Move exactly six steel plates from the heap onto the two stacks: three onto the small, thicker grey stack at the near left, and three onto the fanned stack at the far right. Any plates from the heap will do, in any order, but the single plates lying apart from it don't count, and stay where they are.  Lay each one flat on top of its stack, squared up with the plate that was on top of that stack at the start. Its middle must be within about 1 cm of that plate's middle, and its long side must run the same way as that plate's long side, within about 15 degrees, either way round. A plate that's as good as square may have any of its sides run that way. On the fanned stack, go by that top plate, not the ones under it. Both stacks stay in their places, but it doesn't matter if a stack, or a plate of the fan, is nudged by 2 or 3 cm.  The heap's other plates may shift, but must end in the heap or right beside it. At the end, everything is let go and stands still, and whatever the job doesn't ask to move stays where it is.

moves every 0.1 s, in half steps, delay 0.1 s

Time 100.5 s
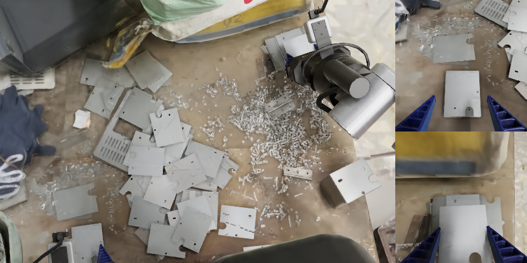C575 R558766366475570567594499535060e610695270 L451763262490575566599500516068e468697153

hold
R493516520
R485532542500502500490
R487536536
R493534523
R499522510
R500508503
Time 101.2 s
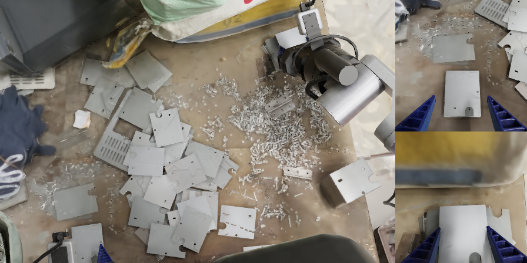C575 R555773373476570567594500534060e603696274 L451763262490575566599500516068e468697153

hold
hold
hold
R500502497498502499514
R498500499500502500511
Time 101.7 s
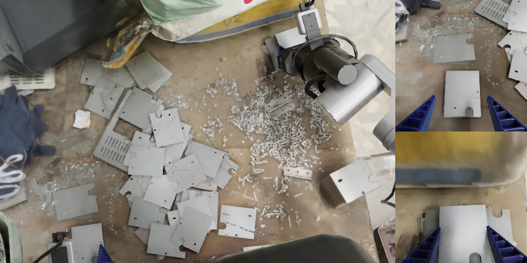C575 R555773373477571567594499534067e602697275 L451763262490575566599500516068e468697153

R497498500500500500506
hold
hold
hold
R506476487
